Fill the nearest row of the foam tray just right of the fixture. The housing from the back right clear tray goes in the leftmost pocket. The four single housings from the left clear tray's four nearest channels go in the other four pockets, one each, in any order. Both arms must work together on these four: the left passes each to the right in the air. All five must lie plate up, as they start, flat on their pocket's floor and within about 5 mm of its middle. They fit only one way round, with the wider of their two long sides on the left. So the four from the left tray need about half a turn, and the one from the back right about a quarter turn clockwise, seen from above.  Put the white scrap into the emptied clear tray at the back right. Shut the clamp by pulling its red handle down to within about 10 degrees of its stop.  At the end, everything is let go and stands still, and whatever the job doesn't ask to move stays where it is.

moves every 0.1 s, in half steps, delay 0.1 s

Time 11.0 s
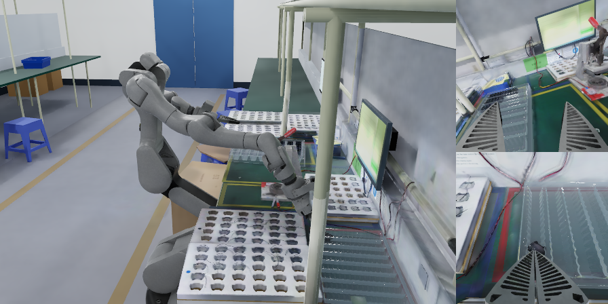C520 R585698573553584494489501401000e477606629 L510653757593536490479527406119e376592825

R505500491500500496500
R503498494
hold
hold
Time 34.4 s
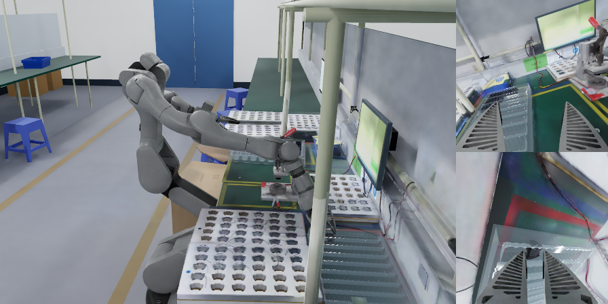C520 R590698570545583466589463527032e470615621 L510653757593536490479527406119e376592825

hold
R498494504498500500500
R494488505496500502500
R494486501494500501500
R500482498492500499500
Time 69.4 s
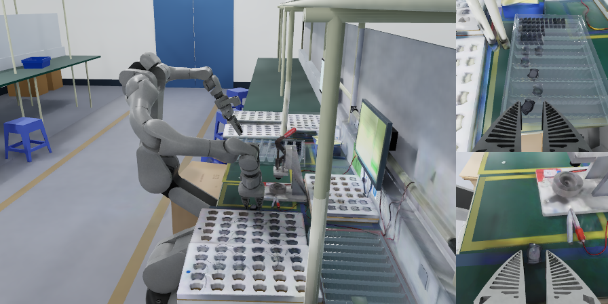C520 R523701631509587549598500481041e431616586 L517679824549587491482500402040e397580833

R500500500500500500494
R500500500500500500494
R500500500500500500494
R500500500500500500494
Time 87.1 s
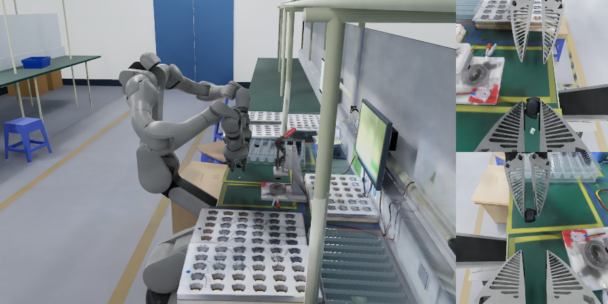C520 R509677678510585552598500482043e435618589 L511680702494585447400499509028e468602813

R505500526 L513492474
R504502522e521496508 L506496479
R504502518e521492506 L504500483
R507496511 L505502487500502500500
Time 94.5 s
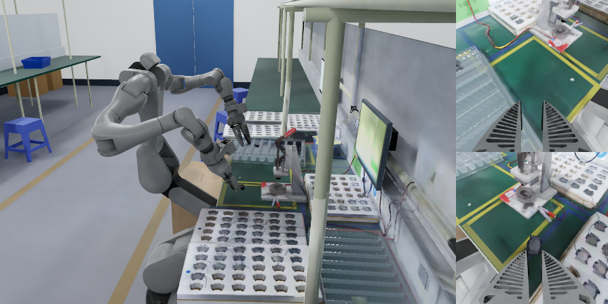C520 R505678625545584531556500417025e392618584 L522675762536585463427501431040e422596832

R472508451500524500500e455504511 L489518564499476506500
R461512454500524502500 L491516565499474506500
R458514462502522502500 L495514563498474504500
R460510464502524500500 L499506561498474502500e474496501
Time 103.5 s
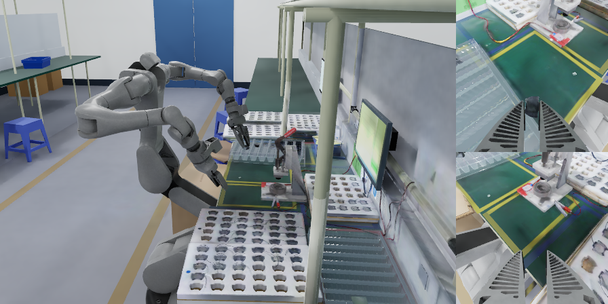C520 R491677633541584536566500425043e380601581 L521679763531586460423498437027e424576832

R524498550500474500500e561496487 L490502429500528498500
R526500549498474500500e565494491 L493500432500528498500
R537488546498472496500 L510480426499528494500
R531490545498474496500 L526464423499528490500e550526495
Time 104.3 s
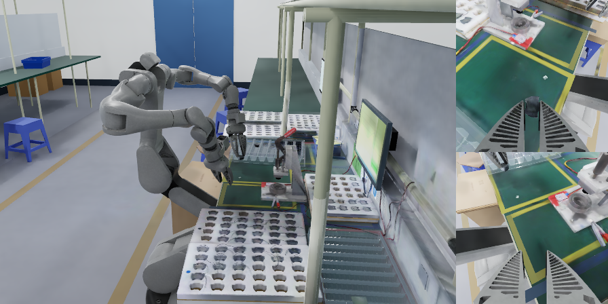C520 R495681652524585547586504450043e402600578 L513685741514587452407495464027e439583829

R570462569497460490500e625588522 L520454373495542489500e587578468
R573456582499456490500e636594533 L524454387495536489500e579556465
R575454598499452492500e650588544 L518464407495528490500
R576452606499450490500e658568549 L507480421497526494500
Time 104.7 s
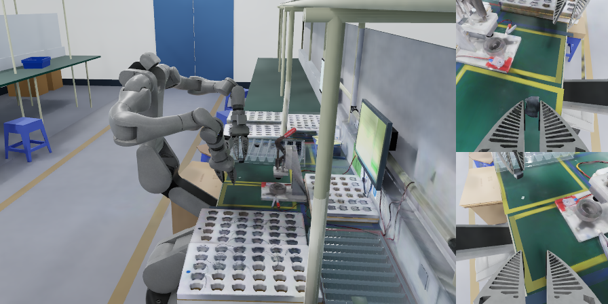C520 R498682657517585550592505461043e412609580 L513681721504586449401497488027e454596823

R573452601497452490500e650542550 L504484427498526496500
R566454589497462490500e628520544 L508482429495522494500
R558458568499476490500e592502534 L507486435497516494500
R538476548501486494500 L502492443498514496500
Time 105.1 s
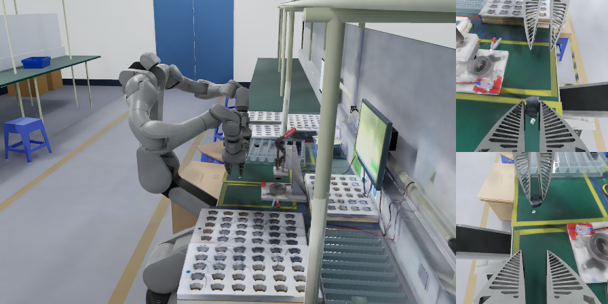C520 R507679673505585552599503486043e432618587 L512680707496585448400498505027e464600816

R521488530502490496500 L504494461498510498500
R511496527 L505496469e524488483
R505502526e521488504 L503498472e523486485
R504504522e518484500 L508492477
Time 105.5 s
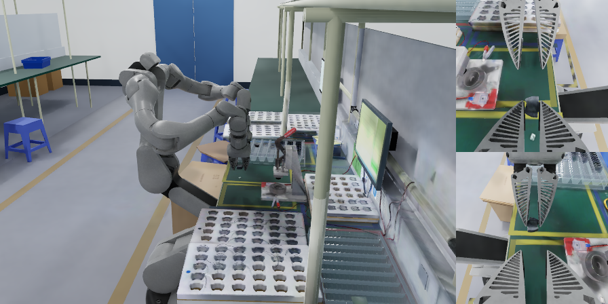C520 R510677681503585553600501492043e440618591 L511680699493585447401499510027e470601812

R511494511 L504496481
R505498511 L500500484
R501502512 L502500486
R501504510 L503500488
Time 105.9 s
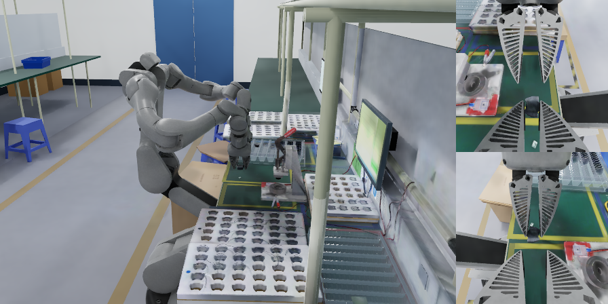C520 R511676684504585553600500492043e442616591 L511680696494585447401499510027e473601810

R503504508e512488499 L503500490e511490495
R503504508e512486499 L505502491e511488495
R509496505 L507496493
L503496494
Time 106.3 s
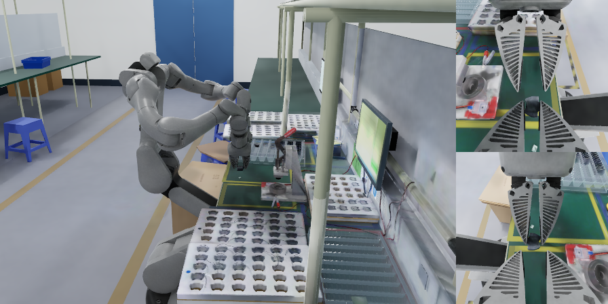C520 R511677686504585553600500492043e444615591 L511680694494585447401499510027e474600809

L500500496
R498504500
R498504498
hold
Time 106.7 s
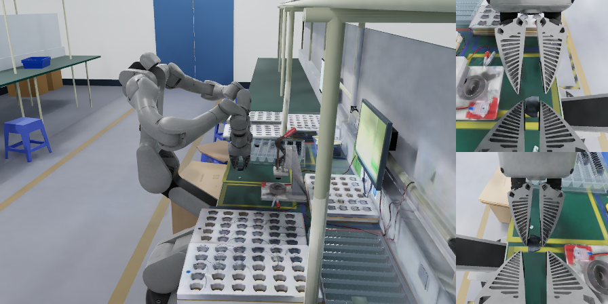C520 R511677686504585553600500492043e444616592 L512680693494585447401500510027e475600808

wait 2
R501508506
R501514510
R501514510
R503514506
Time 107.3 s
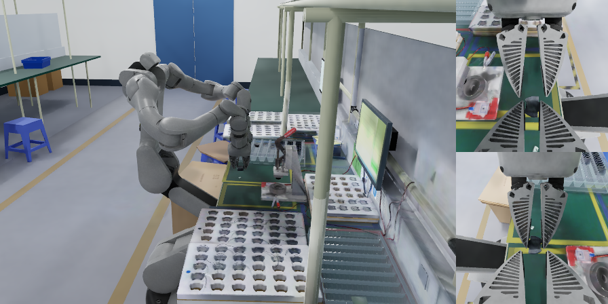C520 R511678687504585553600501492043e445616592 L512680693494585447401500510027e475600808

R503514506
R502514504
R502510502
R502508502
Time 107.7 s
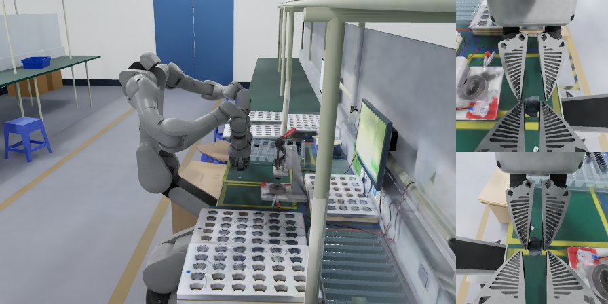C520 R511680689504585553600501492043e445617593 L512680693494585447401500510027e475600808

R502510502e504496500
R502512502e504496500
R506502501
R504500504
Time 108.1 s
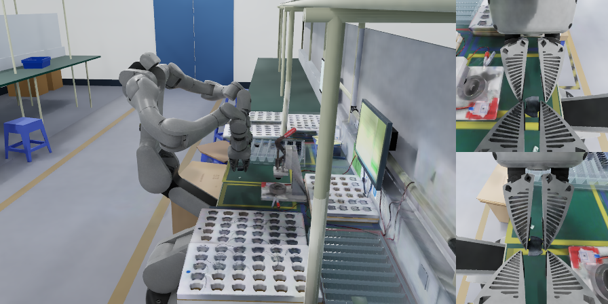C520 R511682689504585552600501491043e445617593 L512680693494585447401500510027e475600808

R502498504
R502498502500500500495
R502498502500500500495
R500500500500500500494
R500500500500500500494
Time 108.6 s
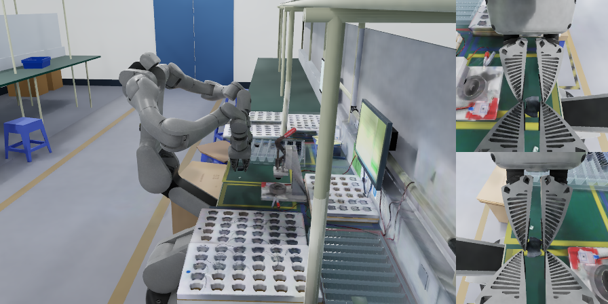C520 R512682689504585553600501491037e446617593 L512680693494585447401500510027e475600808

R500500500500500500494
R500500500500500500494
R500500500500500500494
R500500500500500500494
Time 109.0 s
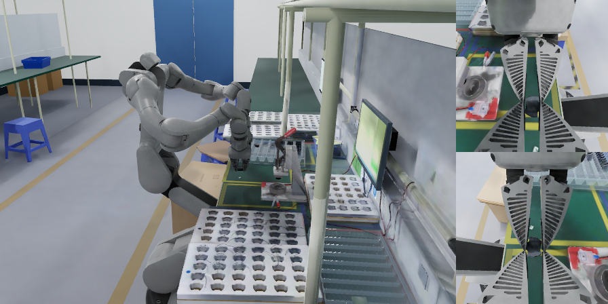C520 R512682689504585553600501491027e446617593 L512680693494585447401500510027e475600808

R500500500500500500494
R500500500500500500495
R500500500500500500495
R500500500500500500507
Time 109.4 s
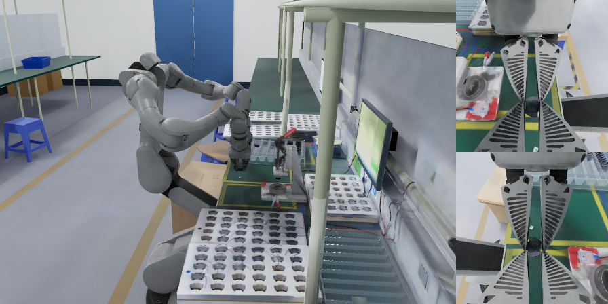C520 R512682689504585553600501491025e446617593 L512680693494585447401500510027e475600808

hold
hold
hold
L500500500500502500514
L500500500500502500514
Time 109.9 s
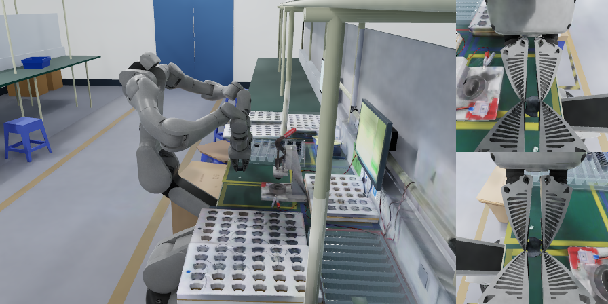C520 R512682689504585553600501491025e446617593 L511680693494585447401499510029e475600808

L502498502502500498509
L506498501
hold
hold
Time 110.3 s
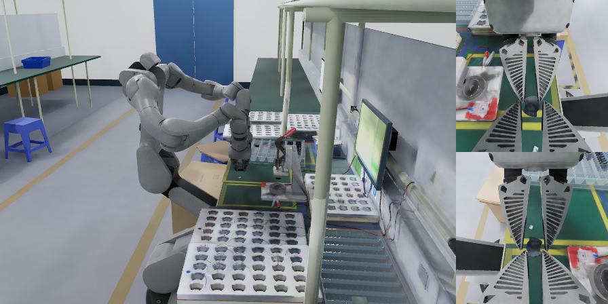C520 R512682689504585552600501491025e445617593 L511680693494585448401500511040e475600808

hold
R497492488500502500500 L502484516500498500500
R497484474500506500500 L505472530500496500500
R498488448500516500500 L508476551500486502500
R496496426498524500500 L509488567500478502500
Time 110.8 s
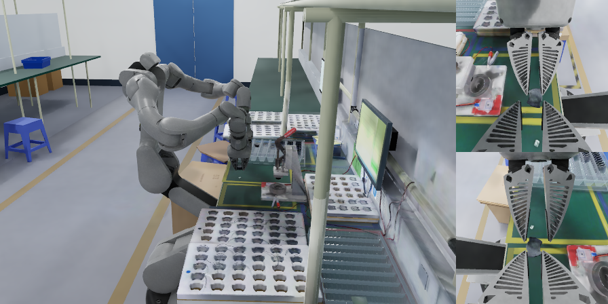C520 R511679687506584553599500489025e443616591 L513676697497585447400501508040e472598811

R493506436496520500500 L502504554502484504500
R493508436498522500500 L500512556502482504500
R492506428500526500500 L507504564500476502500
R489512421498526502500 L504514574502474504500
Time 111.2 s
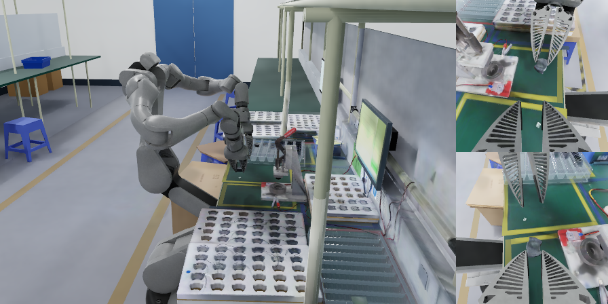C520 R511678675515584552596500473025e433612584 L517674708505585447400501494040e464595818

R489510423498526502500 L502516574503476506500
R491508420498526500500 L502516576501474506500
R489510421496526500500 L504514572500474504500
R491508418496526500500e432468487 L502518572502476504500
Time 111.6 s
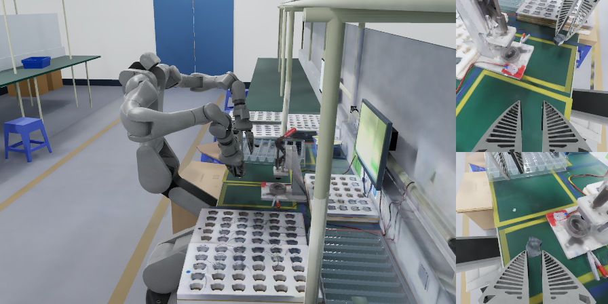C520 R509678661523584549590501456025e420604578 L521674723514585449403501475040e453590825

R491504418498526500500 L502516572502476504500
R465530419501528508500e418526509 L504516572500476504500
R458538408501534510500e410564520 L502518574502474504500e451482511
R454540392501540510500e405584529 L502520576503474506500e451506511
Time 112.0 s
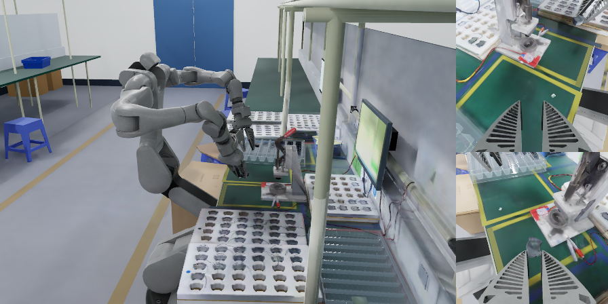C520 R513674650533583545584495446025e410602578 L525672737524584452409502458040e443583828

R449542387501542512500e405584531 L482540570499474512500
R448544393503540512500e415568530 L488532570499474510500
R457536420503532510500 L486534570501474510500
R474518432503526506500 L496524569501474506500e464550506
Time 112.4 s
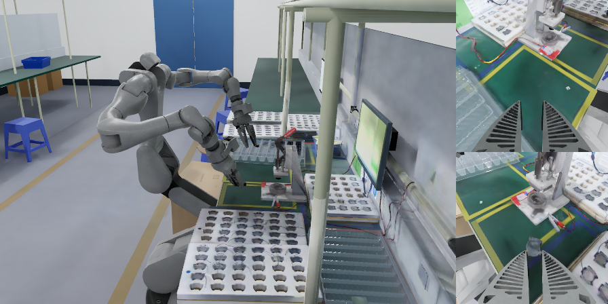C520 R507677631541583537569498427025e397615582 L528674751531585458418501442040e434586830

R476510432500526502500 L504516570500474504500e466544506
R471512435500528502500 L503514566498474504500
R469514439500528502500 L510512569500474504500
R465512439500528502500 L510512571500474504500
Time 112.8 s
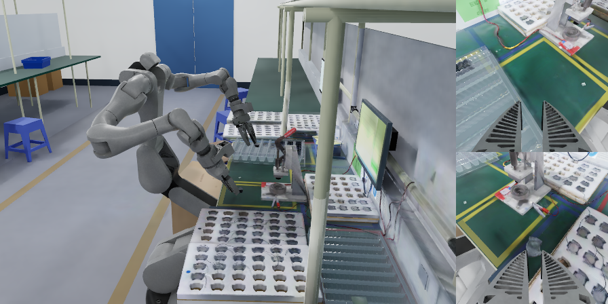C520 R503678619547583530554500416025e388620586 L530676766537586464430500429040e427593831

R459510442500528502500e446508520 L512506569498474502500
R458512446498526502500e446502518 L507506566498474502500e478496504
R450518451498526502500 L507508568498474502500e482488504
R450512451500528502500 L508512572500474504500
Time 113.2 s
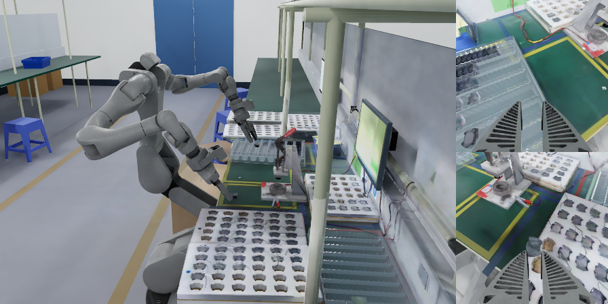C520 R497678608552583520538499407025e378623590 L533676780543586472445500417040e423596832

R455510453502526502500e453508527 L509508565500474502500
R456510450502526502500e452500523 L513502565500474500500
R454512447500526502500 L515500567498474500500e492484503
R454510449500526500500 L515500565498476502500e496472504
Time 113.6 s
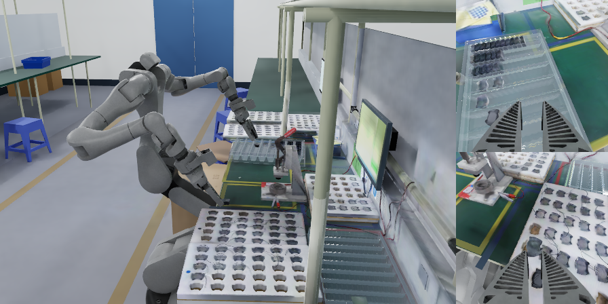C520 R488679598555583511520500402025e369625596 L536677794547586481461500408040e421598832

R457514454500524500500 L510508569500478502500
R461518460500520502500e458486519 L509506559500480502500
R466516464500516502500e458472507 L507506549498484502500e498474502
R474512467498510502500 L508502533498490500500e498462504
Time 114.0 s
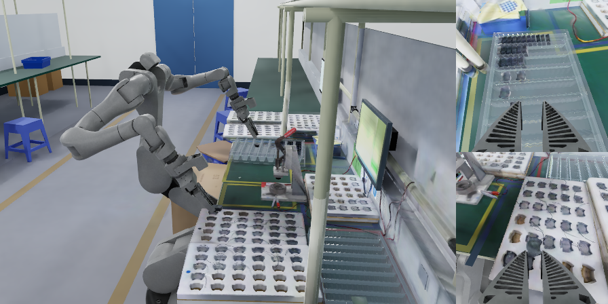C520 R481681590556583503505500400025e362626602 L539677807548587488476500403040e421596832

R479514476500506502500 L502510532502494500500
R486516479 L499512524
R488516479e469458493 L502508522500498500500e500476502
R488514485498502500500e469452489 L502504520e502472502
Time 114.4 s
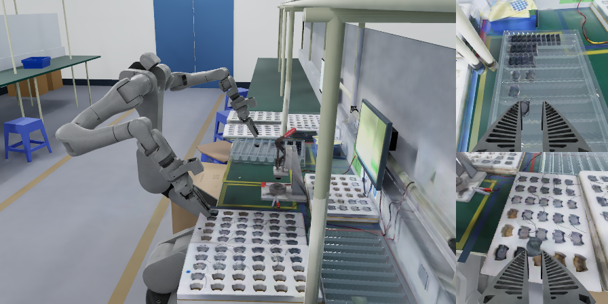C520 R478684586556583502502501400025e357623603 L540678813549586490479501402040e420591833

R486512485 L495510513498498502500
R489510487 L497508510
R493506487 L501504510
R494506487500504500500e489476493 L501504512
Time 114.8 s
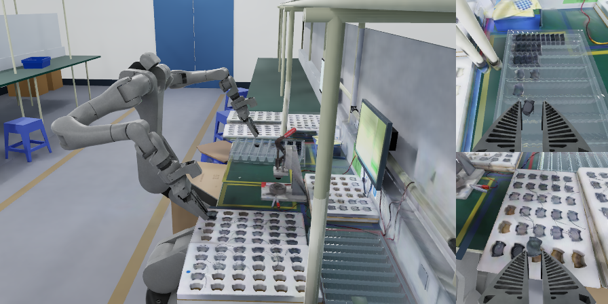C520 R476686584556583501502500400025e353617602 L540679816549587490480500402040e420588833

R494506487e489474491 L501504512
R493508487 L503502510
R495506490 L503500506e504484500
R497502492 Le502486500
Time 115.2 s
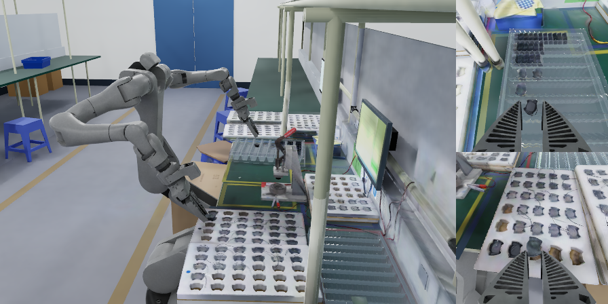C520 R475687583556583501500501400025e351613601 L540680818549586490480500402040e420588833

R497502494 L496504498
R499502494
R499500494
R499500494
hold
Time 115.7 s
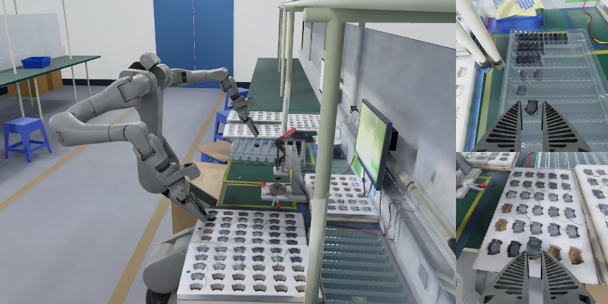C520 R475687583556583501500501400025e351613601 L540680818549587490480500402040e421586833

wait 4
R500506500 L510520499500498500500
R498510500 L516538498
R498512502 L518536500
R498512502 L518528500
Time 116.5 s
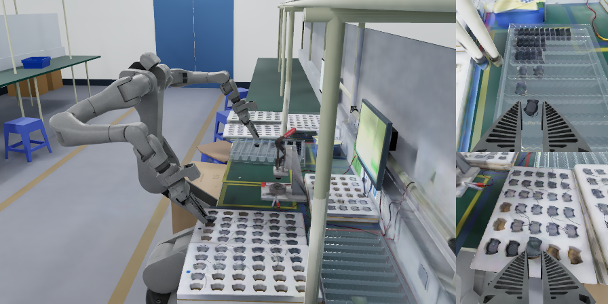C520 R475688582556583500500500400025e351613601 L541686818548587491481500402040e423586832

R498510504 L512522499
R498508504 L508516497
R498508502 L504516498e500526500
R498508502 L502518500e500532500
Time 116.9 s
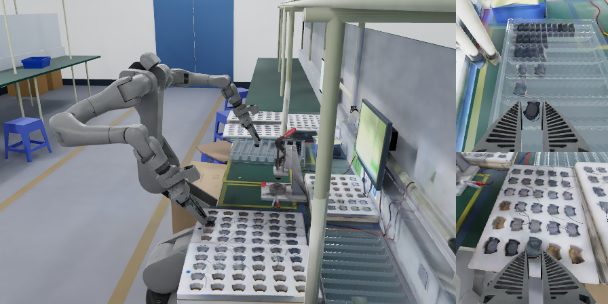C520 R475690582556583500500500400025e351613602 L543691818549587491482500402040e425587832

R500508504 L506512495
R500508504 L504512498
R500504502 L504510500
L504504502
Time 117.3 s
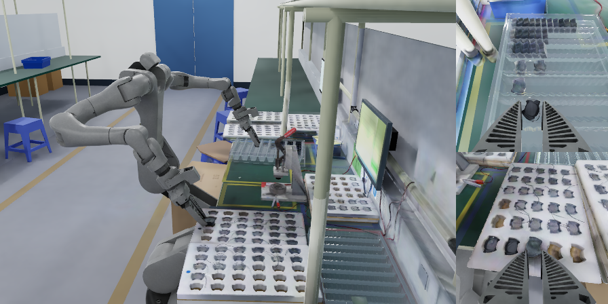C520 R475691582556583500500500400025e351614602 L543694818549587490482499402040e425590832

L504500502e500514500
L505498506e500518500
L502498504
R500502502500502500520 L503500506500496500500
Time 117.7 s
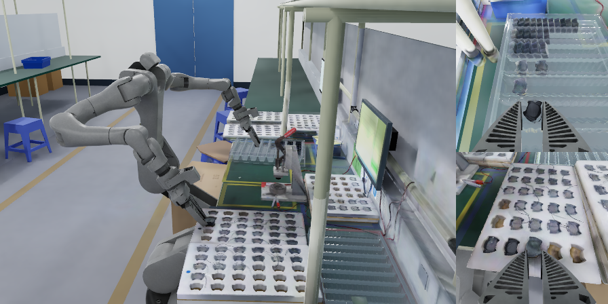C520 R475691582556583500500500400025e351614602 L543695818549587490482500402040e425592832

R500502502500502500520 L501502510502492502500
R500500504500500500512 L501500506500490502500
L502498504500490500500
L502500504500492500500
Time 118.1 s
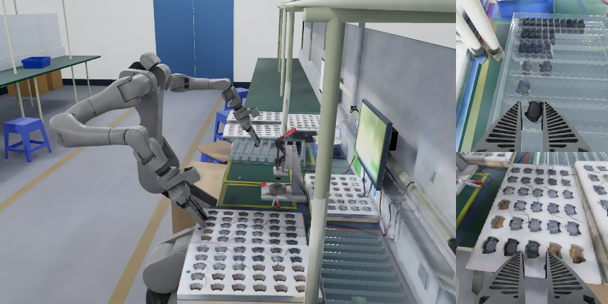C520 R475691582556583500499500400043e351614602 L544695820549587494487500401040e425594832

L502500504500492500500
hold
hold
hold
